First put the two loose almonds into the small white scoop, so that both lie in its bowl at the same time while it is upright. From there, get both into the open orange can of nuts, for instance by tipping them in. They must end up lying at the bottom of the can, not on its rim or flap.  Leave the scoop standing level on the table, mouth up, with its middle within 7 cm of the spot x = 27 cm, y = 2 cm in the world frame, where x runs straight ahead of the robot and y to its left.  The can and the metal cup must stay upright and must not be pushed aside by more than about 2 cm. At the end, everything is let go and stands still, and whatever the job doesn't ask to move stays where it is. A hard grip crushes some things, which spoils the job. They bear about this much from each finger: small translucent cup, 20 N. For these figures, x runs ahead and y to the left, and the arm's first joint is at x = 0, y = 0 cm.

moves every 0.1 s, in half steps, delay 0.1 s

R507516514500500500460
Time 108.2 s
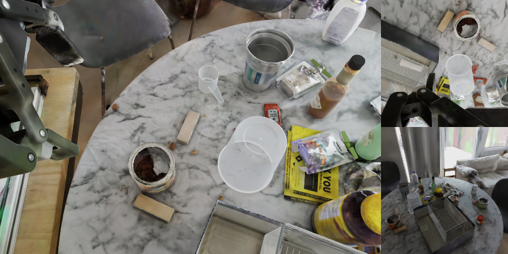C563 R475552280523597504486500599084e340487283

R514532527500500500460
R527560552499488506460
R537582574499478508460
R549604595499460516468
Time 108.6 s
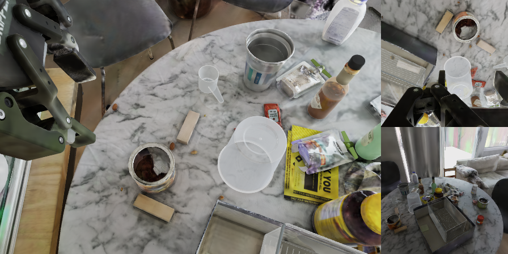C563 R477557283521598503483501598056e343484282

R556618605496448522478
R559628605492434527487
R561634601487424531500
R561640587483418531500
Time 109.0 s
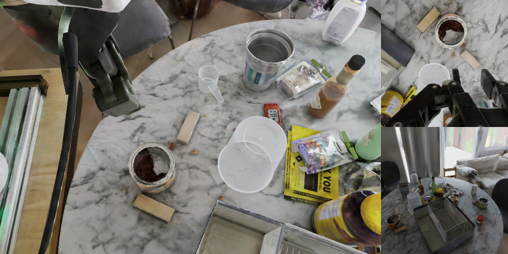C563 R481574298511599504457501590029e361474278

R561648574478414532500
R554654550475418527500
R546656531474424523500
R536646514477438516500
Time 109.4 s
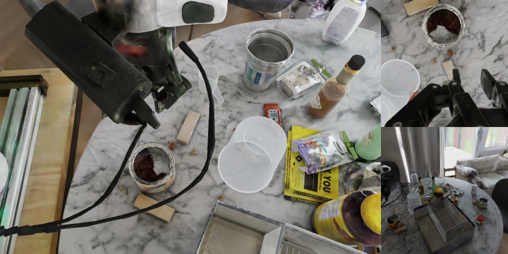C563 R485596308496600495424500565029e390467284

R528632502482448513500
R524606496487464506500
R521588495492474503500
R519562496496484501500
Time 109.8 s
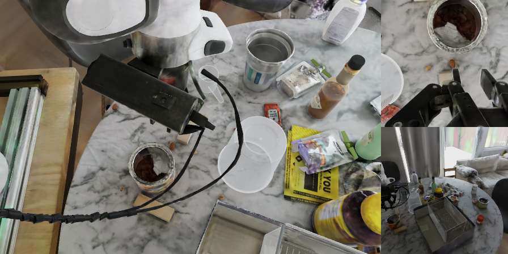C563 R486616308491598484411499546029e412469292

R519546496499490498500
R520524498500494497500
R522510497500494497500
R521500495
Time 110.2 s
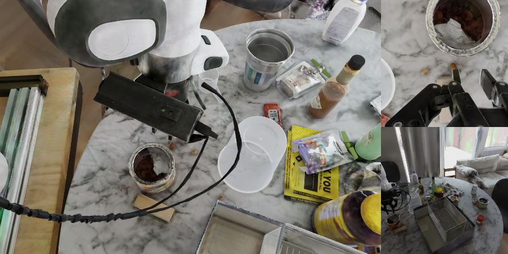C563 R486624308490598483409498542029e419471294

R521496495
R518496495
R518498495
R514498495
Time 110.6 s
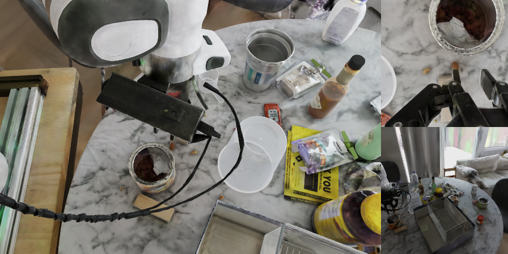C563 R487624308491598483409499541029e420471294

R509500496
R505500497
hold
hold
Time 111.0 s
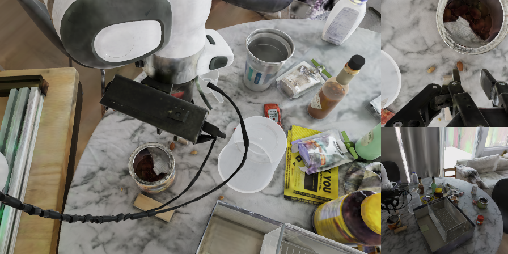C563 R489624308492598483408500540029e421471294

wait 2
R500510500
R502518496
R501530492
R500538490
R500540490
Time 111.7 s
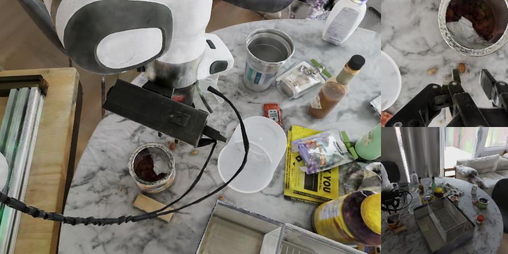C563 R489626307492598483408500539029e423472295

R501540492
R501534494
R502530496
R500524497
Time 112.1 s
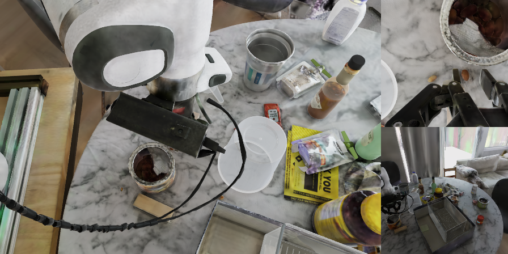C563 R489632306492598483408499539029e427474296

R500520497
R500514497
R502512499
R500506500
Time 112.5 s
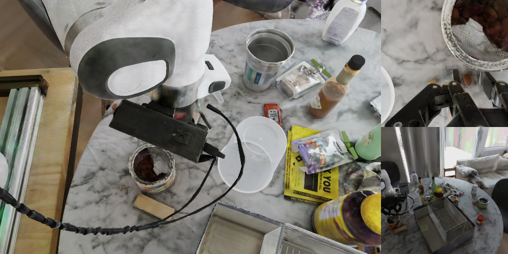C563 R489635305492598483408499538029e430476297

hold
R501500502499506498500
R501500502499506498500
R501500502499506498500
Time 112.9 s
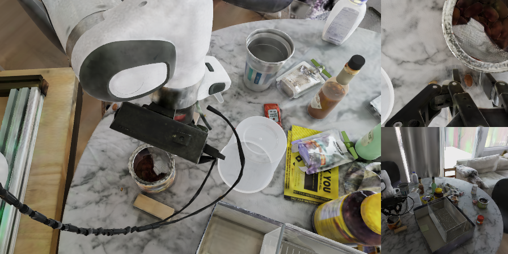C563 R489635305492598483408499538029e431476297

hold
hold
hold
hold
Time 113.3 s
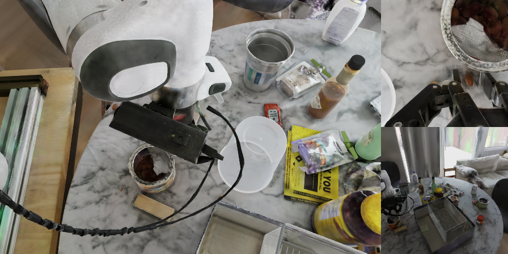C563 R489635305492598482409500540029e431476297

hold
R498502501
R498504501499502498500
R498504501
R498504501
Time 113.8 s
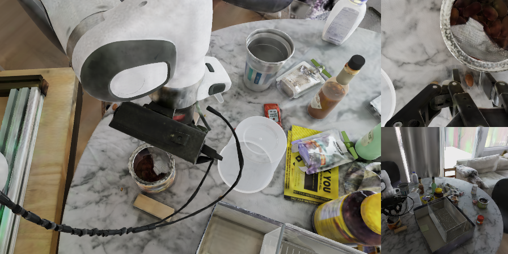C563 R489635305492598482409500541029e431476297

hold
hold
hold
hold
R498500501500500500472
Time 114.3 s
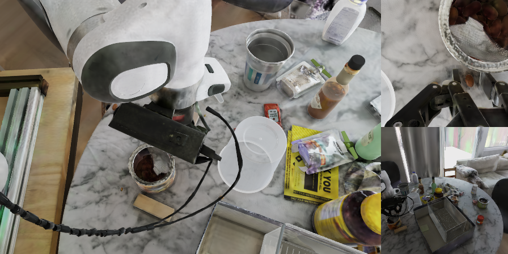C563 R489636305493598482409501542029e432477297

R498500501500500500472
R500500500500500500474
R499500498500500500484
R499500498500500500490
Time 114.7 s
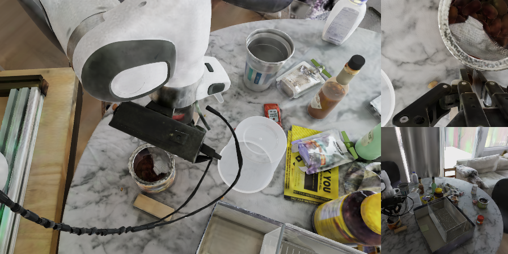C563 R489636305493598482409501541010e431477297

R499500498500500500490
R497500500500500500490
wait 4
R501478504
R501458509
R506424520503502500490
R511394529
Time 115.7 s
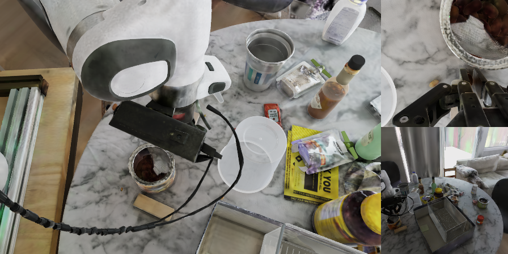C563 R490635305493598482409502541010e430476297

R521374558509508499490
R529366584513510498490
R534390605518512497490
R539416616518514497490
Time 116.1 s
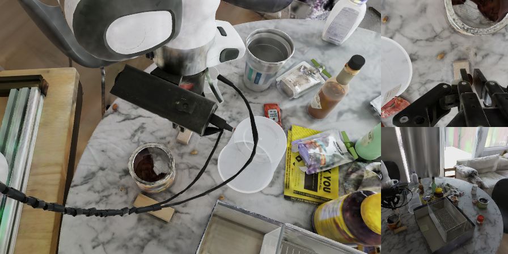C563 R495620313497599486411503546010e421472295

R538454615517514500490
R540482611516514501490
R539508602514512502490
R539526595511510502490
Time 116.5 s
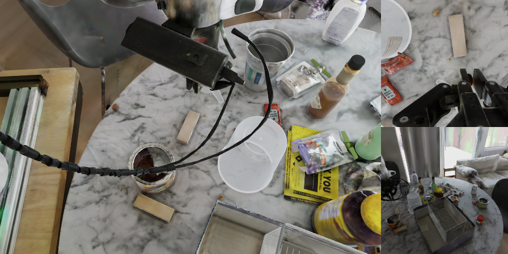C563 R502612329501600494414503551010e419471297

R538538586509510503490
R535544578508508501490
R530544564507506503490
R525544553507506503490
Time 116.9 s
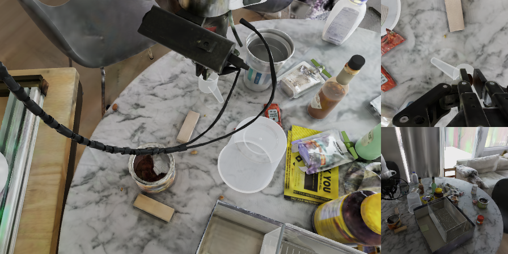C563 R506617339501600497416503554010e426475301

R517536539507504503490
R512532531505504504490
R507518524505504504490
R506508523505504504490
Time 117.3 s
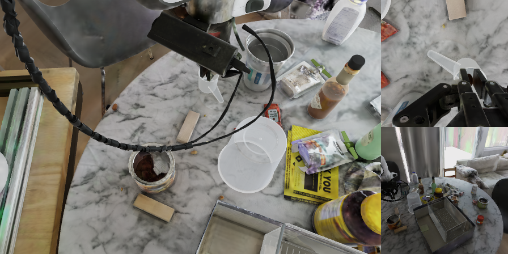C563 R508622343501600497417502555010e431478304

R505500521506502501490
R504498519506502501490
R501496519504502502490
R500498517505502504490
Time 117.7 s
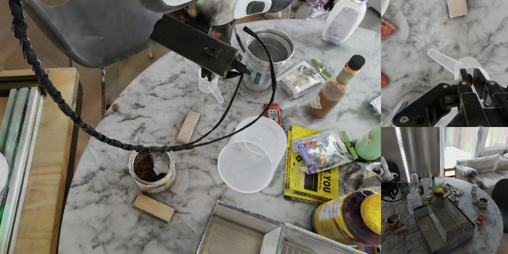C563 R509623343501600498417502555010e432479305

R500498514
R501500509
hold
hold
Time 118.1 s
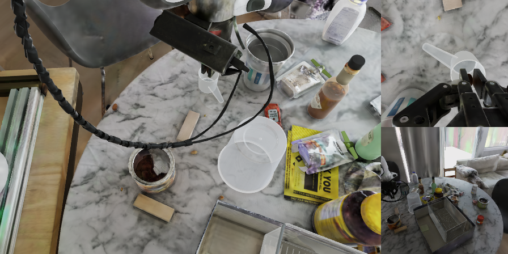C563 R509623346501600500418501557010e432479305

R498500494
R497498495
R496498498
R497496500
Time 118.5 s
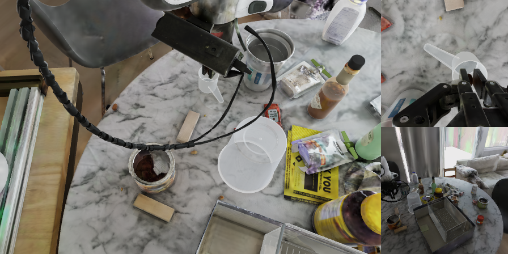C563 R509623345500600500417500556010e433479305

hold
hold
hold
hold
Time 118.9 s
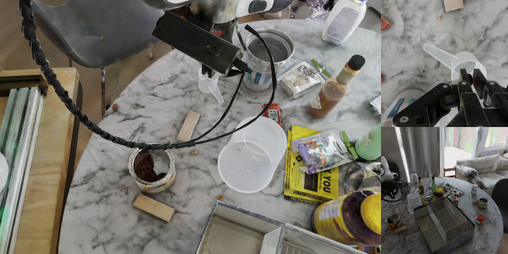C563 R509623345499600500417500556010e433479305

R499498498500500500519
R499496498500500500519
R499494498499500498519
R499492498499500498510
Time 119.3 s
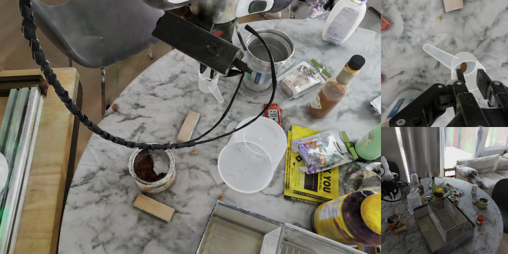C563 R509623345499600500417500556024e433479305

R482482495497494500500
R464474491496488501500
R426474478492478503500
R391478466490470502500
